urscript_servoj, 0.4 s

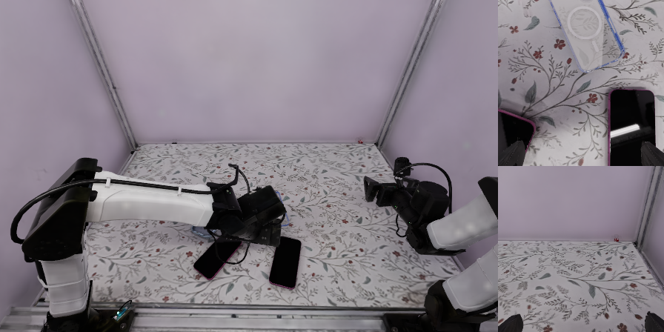R joints -3 89 14 68 -7 0, 375 -395 132, 99 7 -12, 7 -100 -1, 94. L joints -70 111 82 -37 -20 -54, 209 -6 90, 46 -25 -85, -25 -96 14, 95. Camera -175 4 651, 76 2 -65, 2 -100 -2
servoj([-0.0464, 1.5537, 0.2359, 1.1797, -0.1226, 0.0031]) # right
rq_move(1) # right
servoj([-1.2199, 1.9386, 1.4338, -0.6462, -0.3540, -0.9380]) # left
rq_move(0) # left

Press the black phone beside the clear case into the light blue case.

servoj([-1.3301, 2.3819, 2.1606, -1.1886, -0.3104, -1.0685]) # left
